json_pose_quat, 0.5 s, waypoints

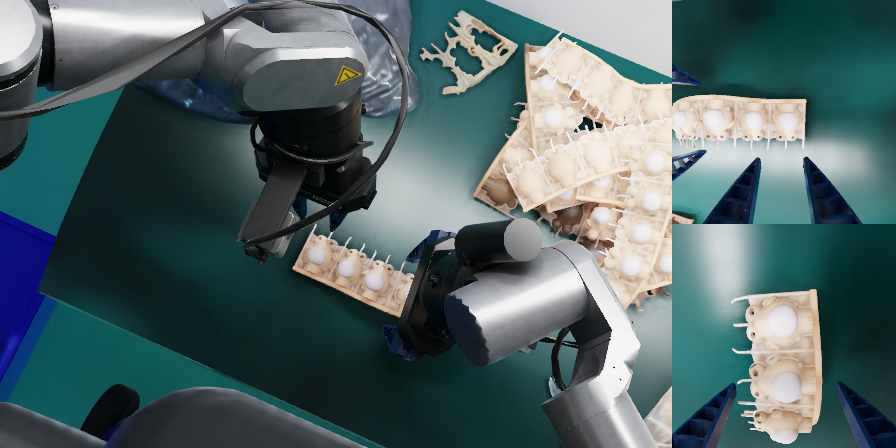R 280 -46 47, -2 31 -95, -100 -7 0, 76. L 314 68 105, -37 -18 -91, -1 98 -18, 31. Camera 169 -17 1073, 15 7 -99, 41 -91 0
{"right": {"position": [0.280, -0.046, 0.047], "rotation": [0.106, -0.723, 0.673, 0.113], "gripper": 0.076}, "left": {"position": [0.314, 0.068, 0.105], "rotation": [0.186, -0.010, -0.978, 0.092], "gripper": 0.031}}

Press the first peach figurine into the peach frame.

{"right": {"position": [0.282, -0.066, 0.121], "rotation": [0.107, -0.722, 0.674, 0.112]}, "left": {"rotation": [0.186, -0.011, -0.978, 0.092], "gripper": 0.030}}
